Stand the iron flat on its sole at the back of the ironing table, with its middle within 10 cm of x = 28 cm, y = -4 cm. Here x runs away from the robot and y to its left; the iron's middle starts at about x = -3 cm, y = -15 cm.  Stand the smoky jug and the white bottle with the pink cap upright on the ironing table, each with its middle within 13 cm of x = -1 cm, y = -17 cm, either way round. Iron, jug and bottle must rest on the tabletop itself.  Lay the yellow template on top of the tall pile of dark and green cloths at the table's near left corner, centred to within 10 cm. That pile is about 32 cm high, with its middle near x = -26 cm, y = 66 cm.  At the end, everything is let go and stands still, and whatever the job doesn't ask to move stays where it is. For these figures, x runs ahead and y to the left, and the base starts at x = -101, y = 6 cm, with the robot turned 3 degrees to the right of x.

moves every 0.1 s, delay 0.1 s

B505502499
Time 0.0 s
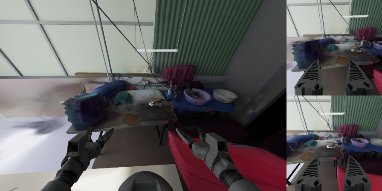C533 R569612326498537593600499503119e551562165 L437612327496535594600502503119e440558163 E500533

B509504500
B514505500
B518507500
B519508500
B520509500
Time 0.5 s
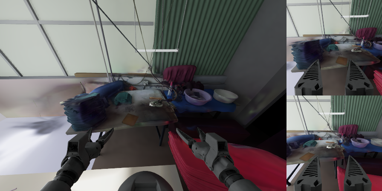C533 R568612327498537593600499503119e551562165 L436612327496535594600502503119e440558164 E500533

B520509499
B520509500
B520509500
B520509500
B520509500
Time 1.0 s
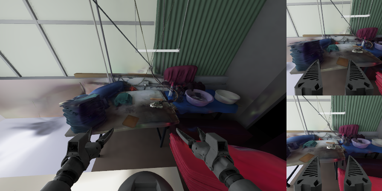C533 R569611330498537593600499503119e552561168 L437611330496535594600502504119e441557166 E500533

B520509499
B520509500
B520509500
B520509500
B520509500
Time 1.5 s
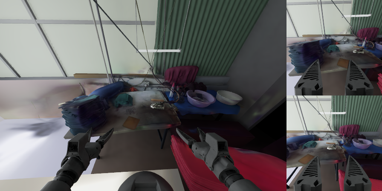C533 R569612328498537593600499503119e552562166 L437612328496535594600502503119e441558164 E500533

B520509500
B520509500
B520509500
B520509500
B520509500
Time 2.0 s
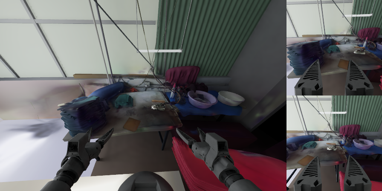C533 R568612328499537593600499502119e549562166 L435612329497535594600502502119e438558165 E500533

B521509500
B521509500
B521509500
B520509500
B520509500
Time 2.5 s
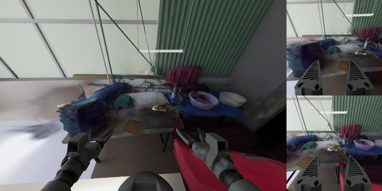C533 R568611329497537593600499503119e552561167 L436611328496535594600502504119e441557164 E500533

B520509500
B520509500
B520509499
B520509500
B520509500
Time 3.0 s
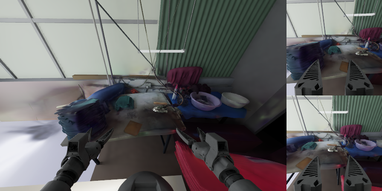C534 R568613328497537593600499504119e552563166 L436613327495535594600502504119e441559164 E500533

B520509500
B520509500
B520509500
B520509500
B520509500
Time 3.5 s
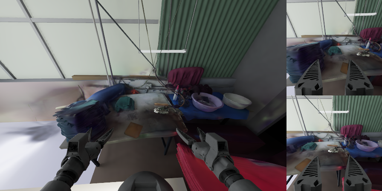C533 R566612331498537593600499503119e549562169 L434612331496535594600502503119e438558168 E500533

B520509500
B520509500
B520509500
B520509500
B520509500
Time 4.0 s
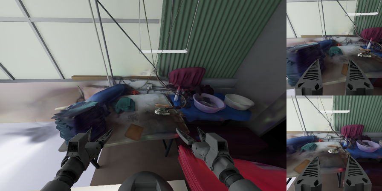C533 R570612325498537593600499503119e553561163 L438612325496535594600502504119e442558161 E500533

B520509500
B520509500
B520509500
B520509500
B520509500
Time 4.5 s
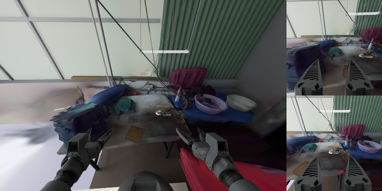C533 R567612329497537593600499503119e551562167 L435612328496535594600502504119e440558165 E500533

B520509500
B521509500
B520509500
B520509500
B520509500
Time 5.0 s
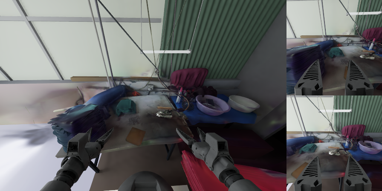C533 R566613329497537593600499503119e550563167 L434613328496535594600502504119e439559165 E500533

B520509499
B520509500
B520509500
B520509500
B521509500
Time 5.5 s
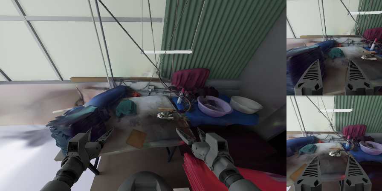C533 R568610327497537593600499504119e552560165 L436610326495535594600502504119e441557162 E500533

B521509500
B516507500
B511505500
B507503500
hold
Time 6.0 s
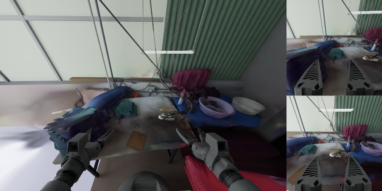C534 R568614327499537593600499502119e549564165 L436614328497535594600502502119e438560164 E500534

hold
hold
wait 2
E501575
E501575
E500534
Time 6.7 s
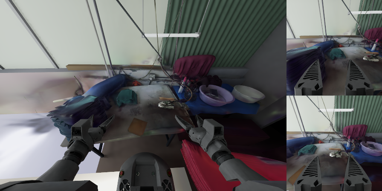C541 R568610325499537593600499502119e550560164 L436610327497535594600502502119e439556163 E500542

hold
hold
R498501501500499499500 L502502499500500499500
R496502503501498498500 L503504499499500498500
R491506507502495495500 L508509497498501495500
R486507510503492492500 L512513495498501492500
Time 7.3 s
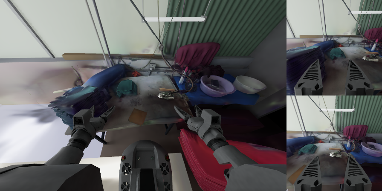C547 R570605329497536593600496505119e555556167 L439605328497536593600500503119e443550165 E500547

R477511516505488488500 L515519493497501489500
R470514520506484486500 L519523491496501486500e495499500
R467516523507482484500 L523528490495501483500e493500501
R467515524507482483500 L525532488495502483500
R466516524507482483500 L527532488495502482500
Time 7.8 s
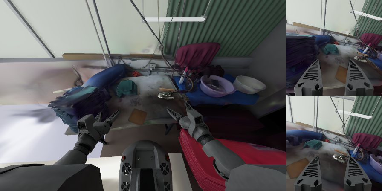C547 R558613337483531593592472527119e568566173 L449616324508540591597476502119e442550165 E500547

R466515524507482483500 L526531489495502482500
R466516524507482482500 L525531489495502482500
R467515525508482482500 L525531490495502482500
R468515525508481482500 L526530490495502482500e493513507
R468515525507481482500 L526530490495502482500e492514508
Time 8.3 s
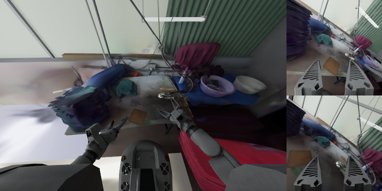C547 R541622347463530588567443547119e583580188 L463631318525543587585447502119e443555167 E500547

R469515525507482482500 L527531489495502482500
R470515526508482483500 L526531490495502482500
R470515526508482483500 L525531491496502482500
R470515527508482482500 L523531493496502482500
R471516528508483482500 L521533494495502482495
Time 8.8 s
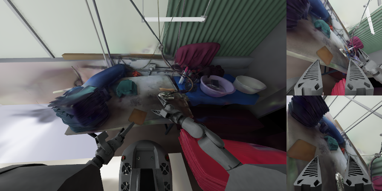C547 R524633357446535576529422556119e594590210 L476647312541540582563423506119e440563172 E500547

R471517529508483482500 L519534495495502482495
R470518530508483482500 L515537498496502482477
R470519532508483482500 L512539500496502482479
R469524534508483483500 L507538504496502483471
R468528536509483483500 L503537507496502484481
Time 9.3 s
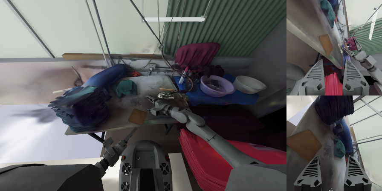C547 R507647366436546562486414550119e595595236 L485666308555531577536407512086e436576183 E500547

R470528535508485485500 L500532508497502487476
R471525533507487487500 L499528509498501489487
R477518527505490491500 L500521508498501491485
R481512522504492493500 L501516507499501493493
R488507516503495495500 L500509506500500495493
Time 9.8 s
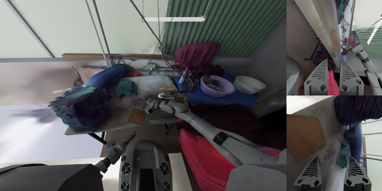C547 R493663377435556551456417535119e586596260 L485681310562524575517403517049e431588200 E500547

R492502511503497497500 L500506504500500497500
R496500507 L501503503
R498499503 L501501502
R499498502
R499498502
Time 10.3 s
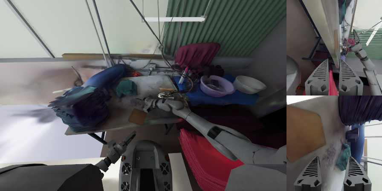C547 R490665381435557550452418531119e583596266 L485683311563522575513402517045e430591205 E500547

R499498502
R500499502
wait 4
R496507498
R492513495
R494514497
R498513499
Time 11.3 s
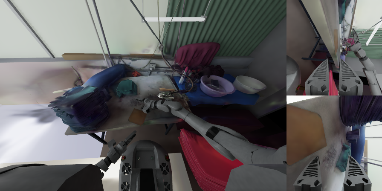C547 R488668380435557550451418530119e582596266 L485683311563521575513402517045e430591205 E500547

R501509501
R501505502
R500502502
hold
hold
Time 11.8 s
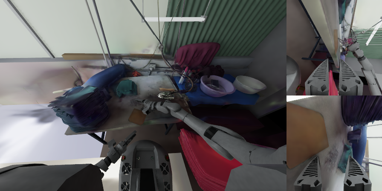C547 R488671379435557550451418530119e580596266 L485683311563521575513402517045e430591205 E500547

hold
hold
hold
R501501501
hold
R500502500
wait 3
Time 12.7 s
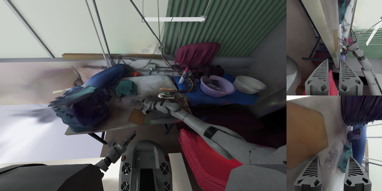C547 R488671380435557550452418530119e580597266 L485683311563521575513402517045e430591205 E500547

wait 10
R501502499
R501502499
R501502499
R501502499
R501502499
R501502499
R501502499
R501502499
R501502499
R501502499
R501502499
R501502499
R501502499
R501502499
R501502499
R498501494
R496501488
R494501481
R494502479
R494503478
R495503478
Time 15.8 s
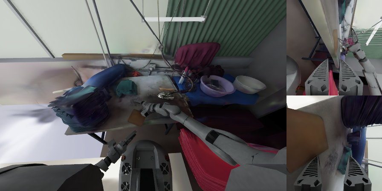C547 R485671374435557550451418530119e581598261 L485683311563521575513402517045e430591205 E500547

R494501476
R493498475
R495492481
R498488488
R505488497
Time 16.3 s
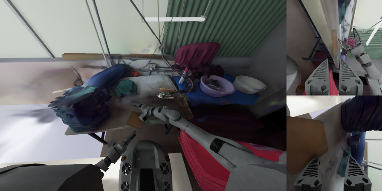C547 R481669364435557550451418530119e583599254 L485683311563521575513402517045e430591205 E500547

R511489501
R522482506
R530475508
R538469512
R542466512
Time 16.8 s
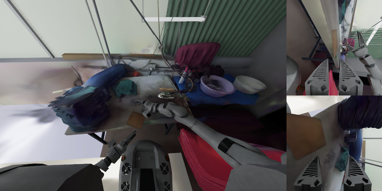C547 R491658368435557551452418530119e590597254 L485683311563521575513402517045e430591205 E500547

R539468511
R534471510
R526477508
R520481507
R512488504
